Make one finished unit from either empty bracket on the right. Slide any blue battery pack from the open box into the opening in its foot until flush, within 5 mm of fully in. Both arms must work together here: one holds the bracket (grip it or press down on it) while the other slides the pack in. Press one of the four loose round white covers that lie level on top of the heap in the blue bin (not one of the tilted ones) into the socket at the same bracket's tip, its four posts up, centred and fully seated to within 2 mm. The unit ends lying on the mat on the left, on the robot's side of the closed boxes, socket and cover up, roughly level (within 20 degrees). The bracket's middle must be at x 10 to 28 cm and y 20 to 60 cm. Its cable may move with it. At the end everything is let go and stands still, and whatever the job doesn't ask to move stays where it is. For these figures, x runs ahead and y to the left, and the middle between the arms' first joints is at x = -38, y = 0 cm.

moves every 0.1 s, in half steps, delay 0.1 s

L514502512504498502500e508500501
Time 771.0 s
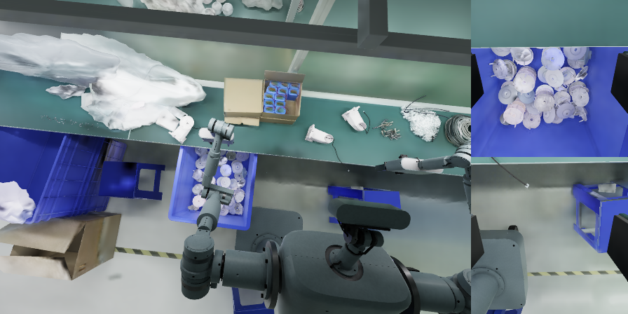C580 R683729273501600501599499487088e739686219 L480752314502600502599498488088e469731248

L553510542513496505500e529500505
R504500500 L604510578525494505500e553496508
L651498601537494506500e574494509
L689476613549498504500e588488510
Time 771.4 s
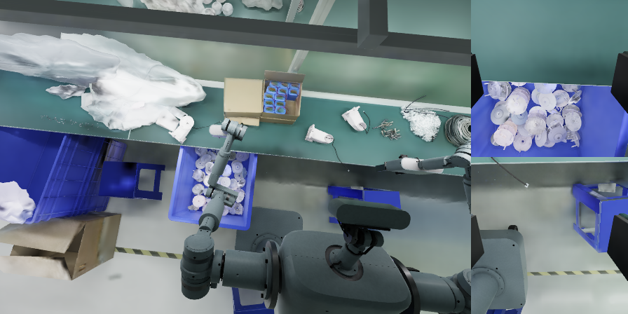C580 R683729273501600501599499487088e739686219 L499753330498598522600503495088e478730249

L720446609556504499500e595484507
L730420588558508493500e593480505
L722404558555514489500e583480502
L679410531545512491500e563482501
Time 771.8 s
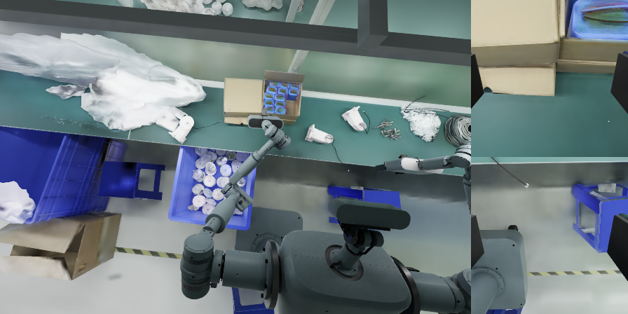C580 R683729273501600501599499487088e739686219 L540739350502582557600502493088e494727251

L610444511525508493500e540488499
L544480499508504499500e518494500
L508500497
L502504498
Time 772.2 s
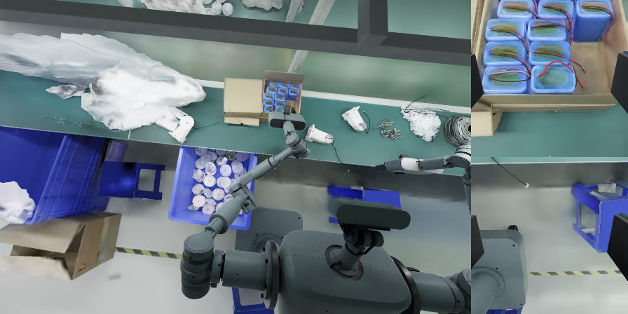C580 R683729273501600501599499487088e739686219 L561728353508571570599500488088e502725251

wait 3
R493506509502496504500e498506498
R473524527507488511500e493520493
R451542548516480518500e488536487
R437554566523474521500e483550478
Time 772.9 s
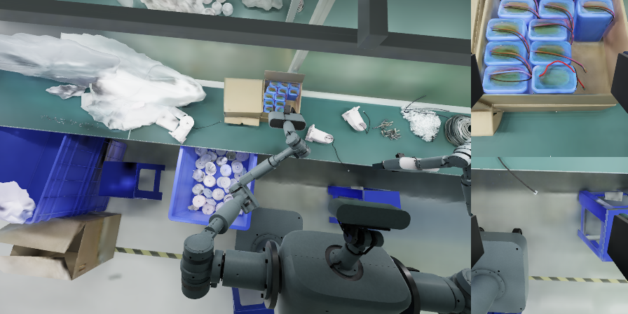C580 R679732278495600506600505494088e739689217 L561729353508571570599500488088e502725251

R434560574527470523500e479560472
R438558576531472523500e478562464
R448552571534476516500e479558460
R463546559531478510500e479552460
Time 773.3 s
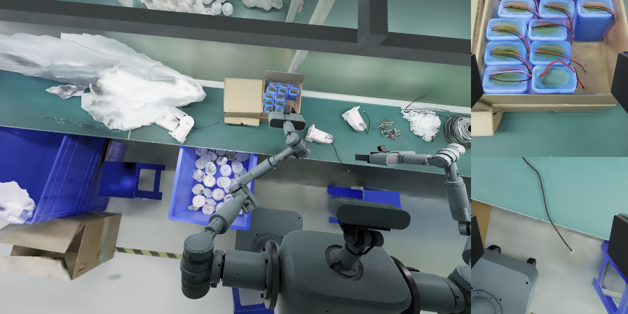C580 R665743295476594526596520519088e735700211 L561729353508571570599500488088e502725251

R477534543523484507500e484540468
R488520522513492505500e490522481
R497510506e497508490
hold
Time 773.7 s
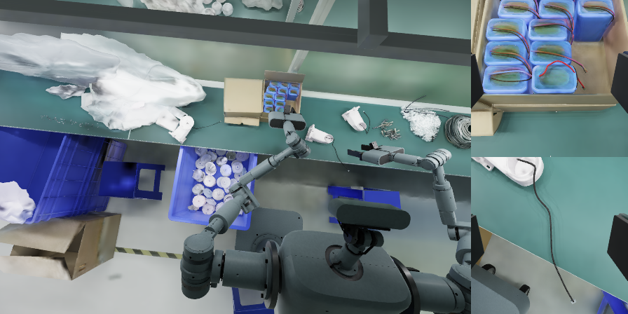C580 R661749303468587537593521531088e732708205 L561729353508571570599500488088e502725251

hold
hold
hold
R493506509511490505500 L503504506499500492492
R486510518522480512500 L503510512498500484492
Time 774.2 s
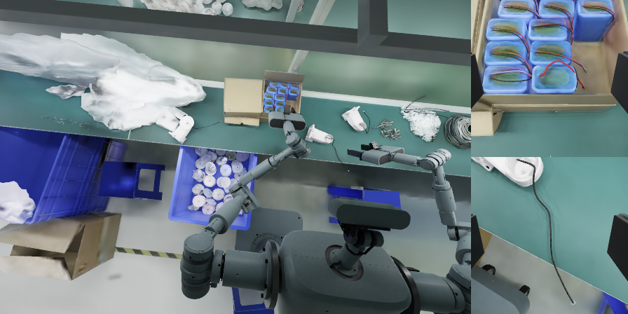C580 R660749304466586538592521534088e732708204 L561729353509571570599499488085e502725251

R493510507513488509500 L499508506499500490500
R495512507511490509500 L499510506499500490500e469502512
R488512516522480514500 L503512512498500484500e463504512
R493512507513488509500 L499508508499500490500
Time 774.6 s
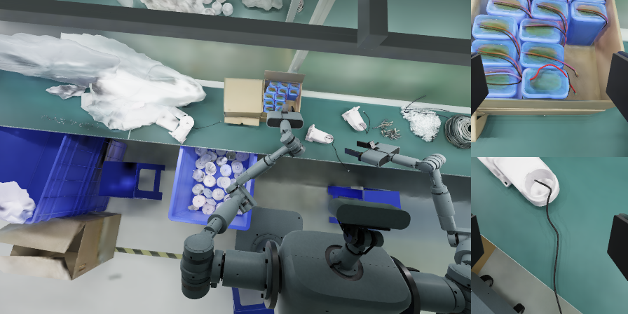C580 R657751308454577545585522548088e733710198 L561731355516570569599489489081e498726251

R493512507511490507500 L499506508499500490500
R486510518522480512500 L501510510498500484500
R493510509511488509500 L499508506499500490500
R493512507511488509500 L499510506497500490500e475502507
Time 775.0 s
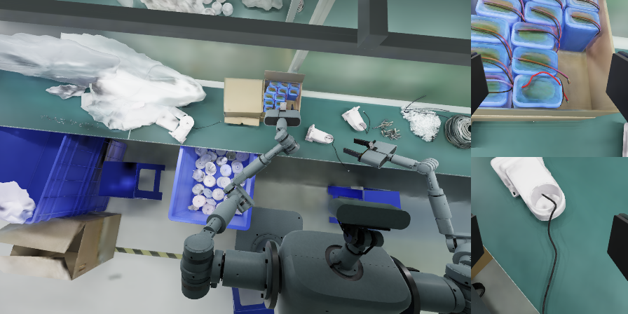C580 R656754310444568548577521560088e732713192 L562732357523569569597479488081e494728251

R486510516522482514500 L503510510498500484500e471504507
R491512509511490509500 L499508508499500492500
R491510509511490507500 L499510506497500492500
R489508513517484510500 L501508510499500488500
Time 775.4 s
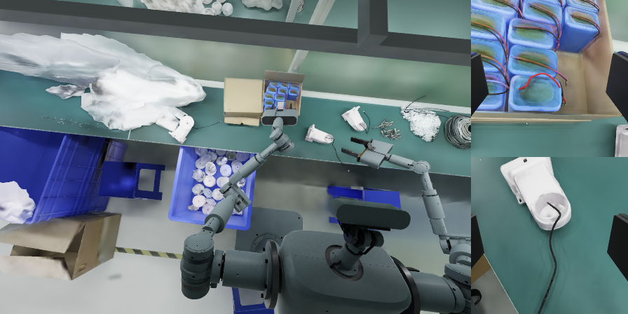C580 R654755313435558549569518570088e729716190 L562733359529568568595471488081e491728251

R491508511513486511500 L499510508499500490500
R491508511513488509500 L501510506499500492500
R491508511513488509500 L501510506499500492500e482502502
R491506511513490509500 L502508504499500492500e480502504
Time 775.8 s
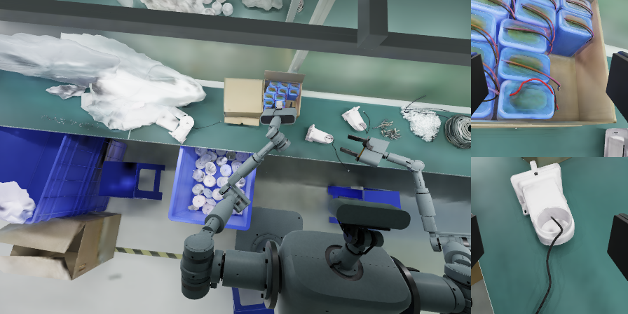C580 R651757315425547547558514580088e722721192 L563735361535565567592463489081e489729250

R491506511509492509500 L500508504499500494500
R493504509509492507500 L500508504
R495502509509492505500 L502506502
R495504507509492505500 L502506502500500498500
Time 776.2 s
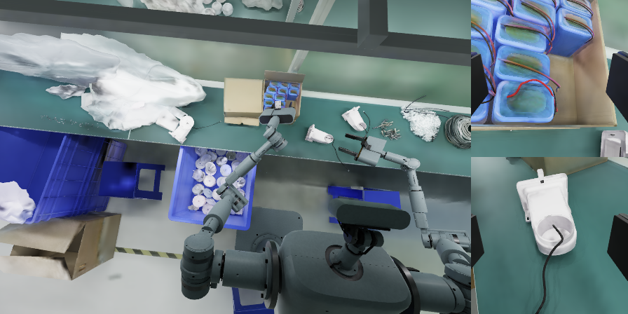C580 R650758317420540545553511584088e717725194 L563736362536564567591461488081e487730250

R495504507509494505500 L502506502
R495504507507494505500 L500506502500498498500
R495502507506494503500 L500504502
R497500506504496504500 L502502500500500498500e489498505
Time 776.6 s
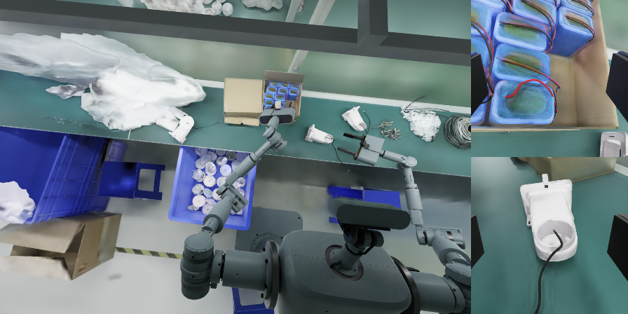C580 R649759318417535543548507587088e714726197 L564737362537564567591459489081e487730249

R496502504502496504500 L502502500e487498508
R496502504504496502500 L500504502
R496502504504496502500
R498502504504496504500 L500504500
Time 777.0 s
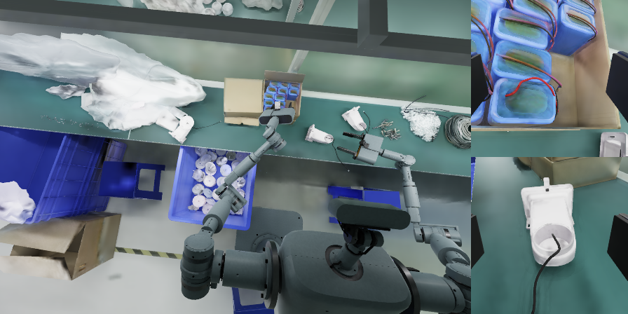C580 R648759319415532541545505589088e712727199 L564739362537564567590458490081e485730250

R498500504504498504500
R496500504504498504500 L502502500
R496502502504496502500 L502502502
R496502504502496502500 L502504500
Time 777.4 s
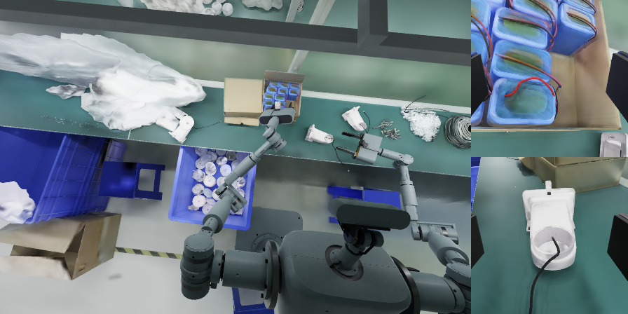C580 R648760319413528540542503591088e710728202 L564739362537564567590458490081e485730250

R496502504504496504500 L500504500
R498502504504496504500
R498502504504496502500 L502502502
R496500504
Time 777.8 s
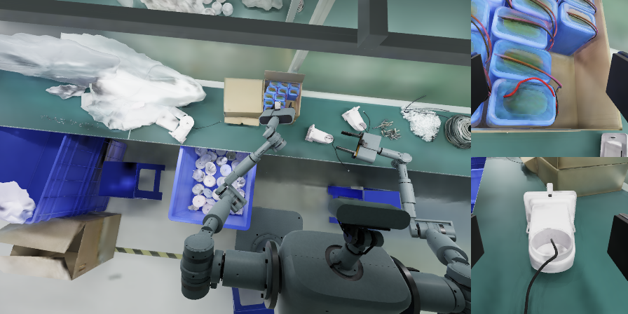C580 R647760320411525538539500592088e708728204 L564740363537564567590458489081e485730250

hold
hold
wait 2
R496508502 L506508497
R494518503 L512514497
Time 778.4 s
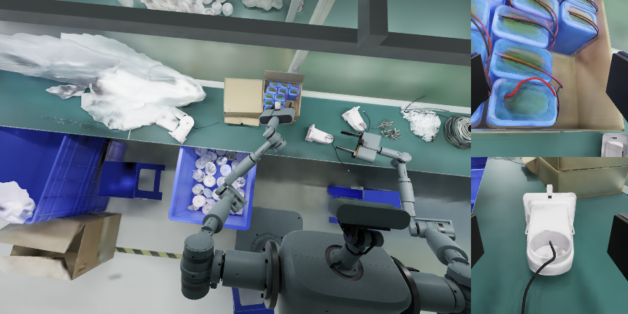C580 R647761321411525538539500592088e707728206 L565740363537564568590458489081e486730249

R492520503 L508514497
R493518505 L504514496
R493518505 L508506497
R493520505 L514498496
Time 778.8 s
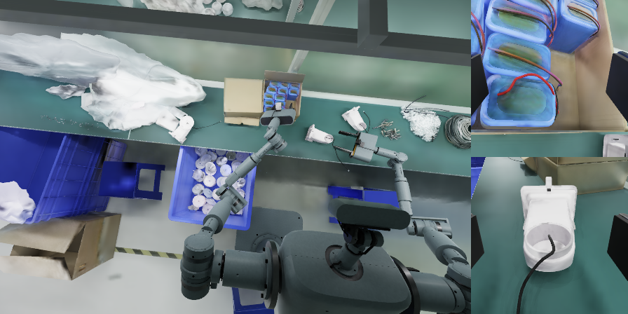C580 R645764322411525538539500592088e705728207 L566742363537563568590459489081e486731248

R493520505 L518496496
R493518505 L520496496
R491518505 L520496496e501494510
R489518505 L520496496e501492512
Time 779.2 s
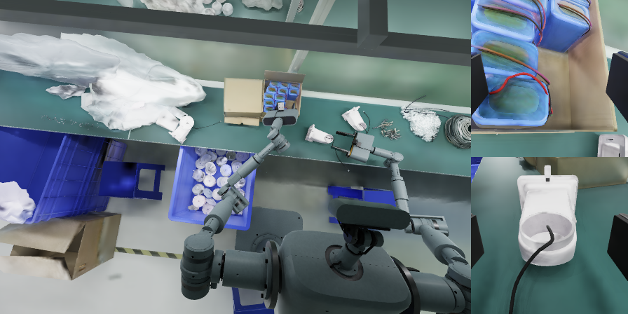C580 R644769323411525538539500592088e702729209 L570741361538564568590458489081e489730249

R489516505500500502500 L520496498
R489516505 L518496498
R487514508 L502500500502500516500
R485512508 L488506503504500530500
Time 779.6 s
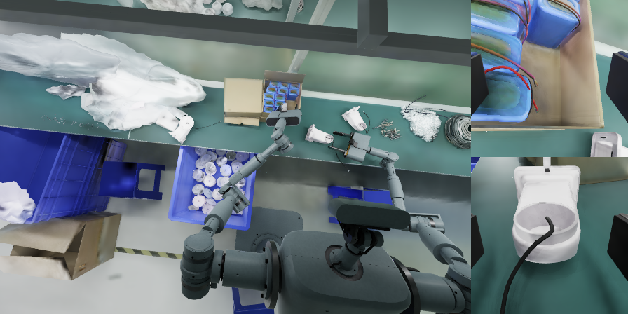C580 R641773324411524538539501592088e699729211 L572742361534565568592463490080e490728251

R490506503 L493502505502500520500
R492506503 L494504503502502518500
R489508505 L488510501503500524500
R489506505 L490508503503500524500
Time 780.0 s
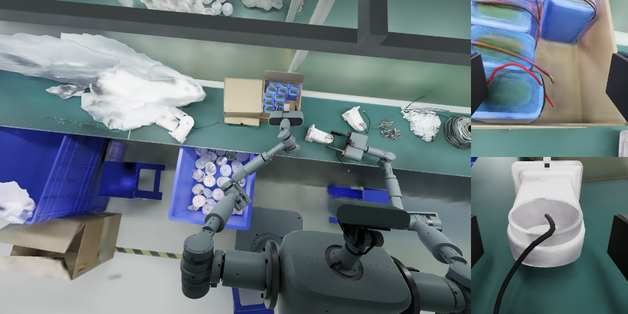C580 R639775325411524538539501592088e697730213 L570744361522569569597480489080e493726254

R490504503 L496508502502502518500
R492504503 L498510502502500514500
R494502503 L498510500501500512500
R496500502 L500510500501500510500
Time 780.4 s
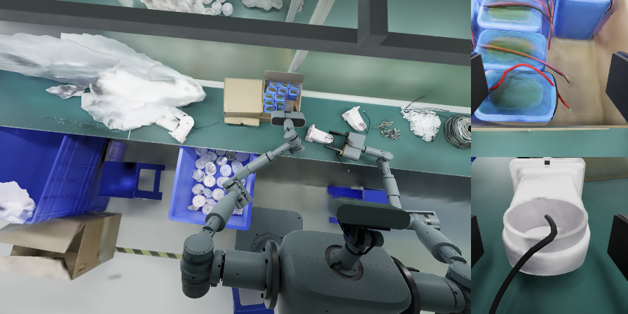C580 R637775325411524538539501592088e696730214 L570745361515570569599491488080e495724256

R496502502 L500510500501500510500
R494502503 L498508500501500510500e515500494
R494502503 L500506500501500508500e515500492
L502506498
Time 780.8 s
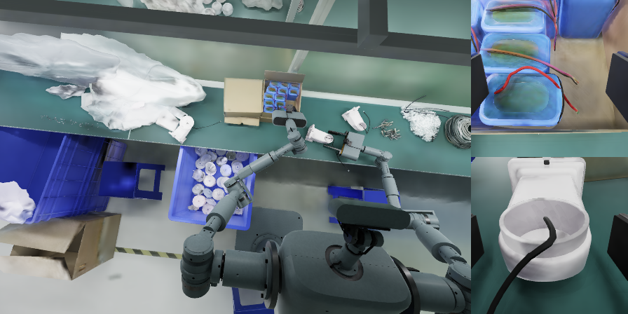C580 R636776326411524538539501592088e695730214 L569746362509570571599499488080e496723257

R498500500 L500506500
R498500500 L500506500
R496502502 L500506498
R496502502 L500508498
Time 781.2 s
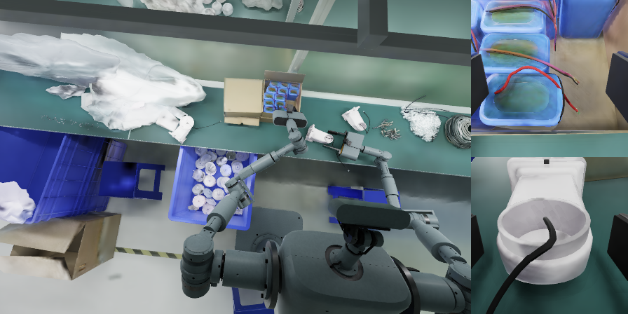C580 R636776326411524538539501592088e695730214 L569746362509570571599500488080e497722257

L500508500
R498500500 L500508500
R496500500 L500510498
R496502500 L500510498
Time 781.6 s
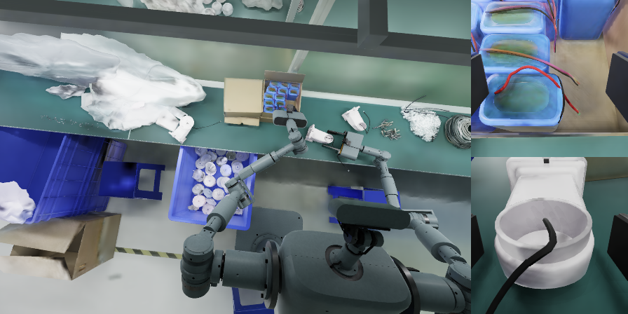C580 R635776326411524538539501592088e694730215 L569746363509569572599500488080e497723257

R496502502 L500510498
L500512496
R498500502 L500512496
R496500502 L500512496
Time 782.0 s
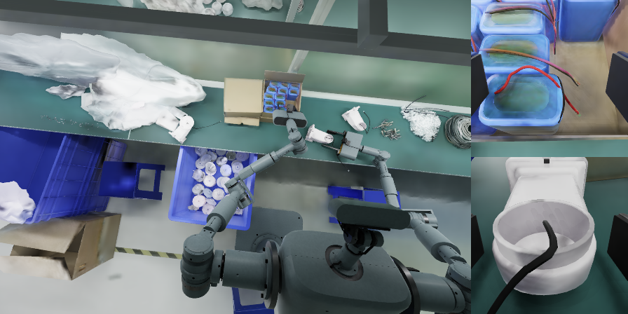C580 R634776327411524538539501592088e694730215 L569746363509569572599501487080e497723256

L500510496
L500510496
L500510496
L500510496
L500510496
L500510496
L500510496
L500508496
L500508496
L500510496
L504504496
L507498493
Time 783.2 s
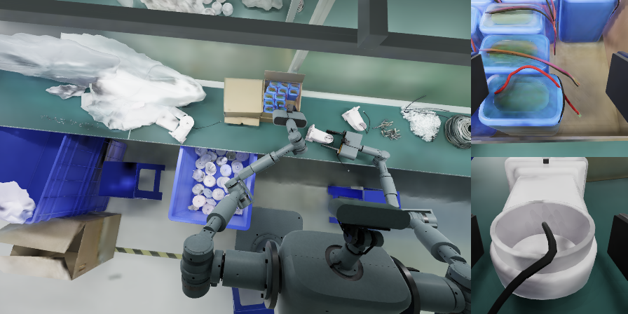C580 R634776327411524538539501592088e694730215 L569746363509568572599501487080e498723256

L513498492
L519498494
L513502494
L513498494
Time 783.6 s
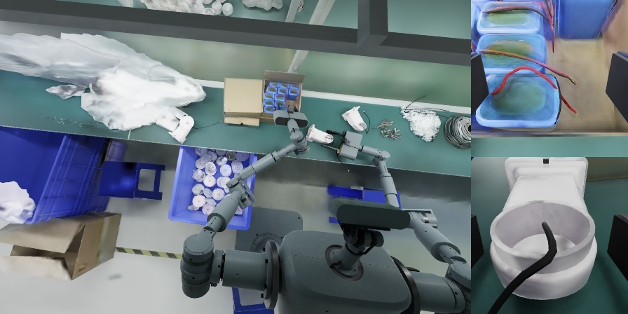C580 R634776327411524538539501592088e694730215 L571746363507569572599501488080e499722257

L516494496
L512488497
L504480500
L498484502
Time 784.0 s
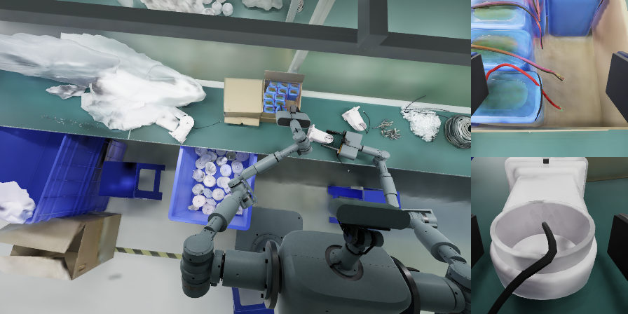C580 R634776327411524538539501592088e694730215 L573746361508571570599500489080e501721257

L494494503
L494498501
L494498501
L494498501
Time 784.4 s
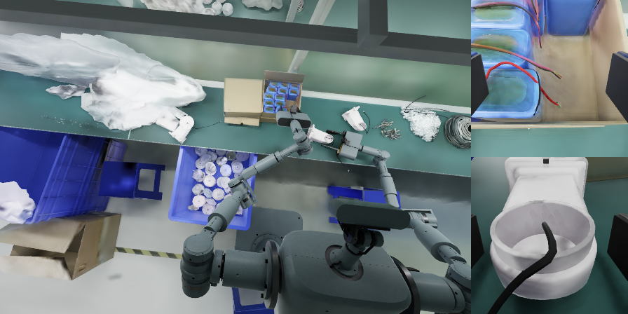C580 R634776327411524538539501592088e694730215 L573745360509571570599499488080e501721257

L494498503
L496500502
L496500500
L494500501
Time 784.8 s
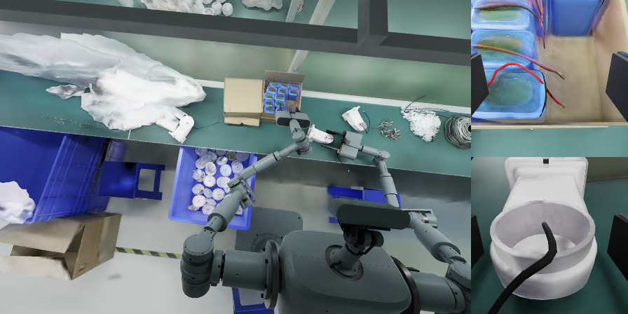C580 R634776327411524538539501592088e694730215 L572745361509571570599499488080e500721257

L494502501
L496502500
L496500500
L496500500
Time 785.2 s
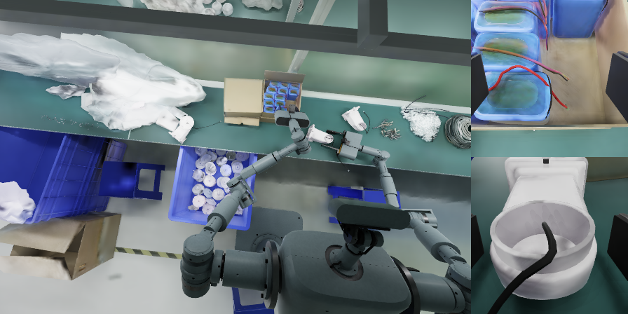C580 R634776327411524538539501592088e694730215 L571744361509571570599499488080e499721257

L494502501
L494502501
L496500500
L498500500
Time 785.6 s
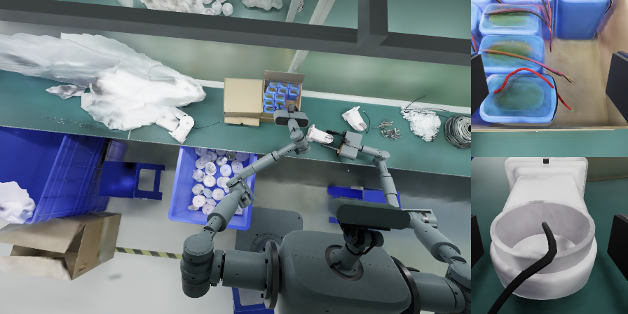C580 R634776327411524538539501592088e694730215 L570744362509571570599499488080e499722257

hold
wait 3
L496502502500500502486
L493502507500500502486
L493500507500500500495
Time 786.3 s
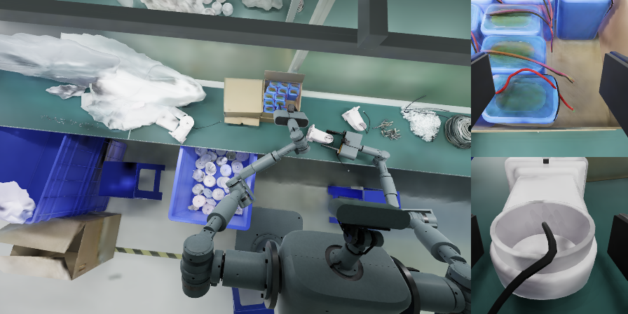C580 R634776327411524538539501592088e694730215 L570744362508571570599500488070e498722257

L495500507
L495500507
L495502505
L496502504
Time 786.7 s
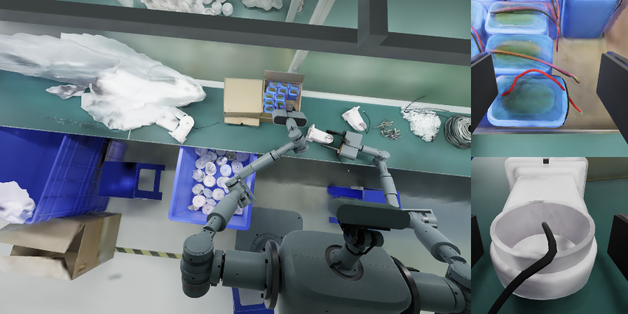C580 R634776327411524538539501592088e694730215 L568745363508571570599500488067e498722258

L496502504
L496500504
L496500502
Le505504491
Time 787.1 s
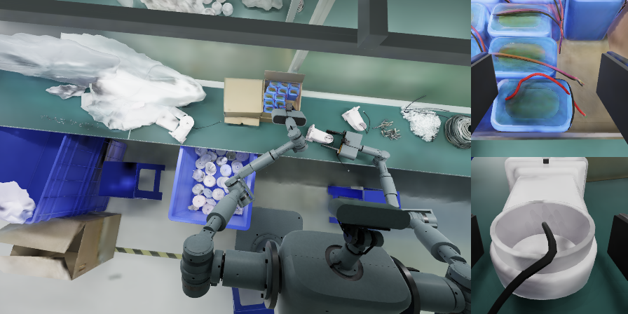C580 R634776327411524538539501592088e694730215 L568745364508571570599500488067e497722258

L498502502e507504491
L498504502
L498502504
L496502504
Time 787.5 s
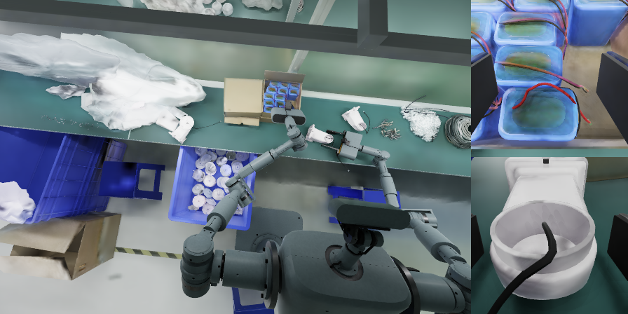C580 R634776327411524538539501592088e694730215 L567745365508571570599500489067e498722258

L496504502
L498504502
L498502504
L498502502
